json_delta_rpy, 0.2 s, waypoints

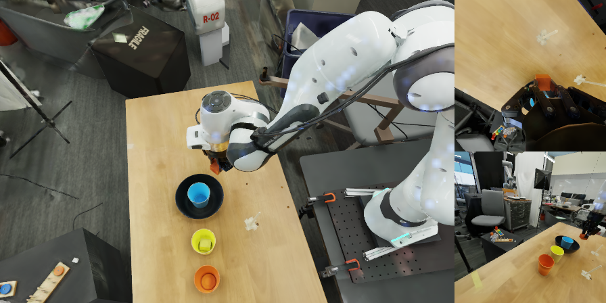R 527 -231 139, 2 -2 -100, -68 73 -3, 36. Camera 546 222 1006, -6 -50 -86, -99 11 0

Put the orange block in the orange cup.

{"arm": {"position": {"x": -1.3, "y": 43.0, "z": 10.2}, "rotation": {"roll": 1.2, "pitch": 1.4, "yaw": -3.9}, "grip": 0.00}}
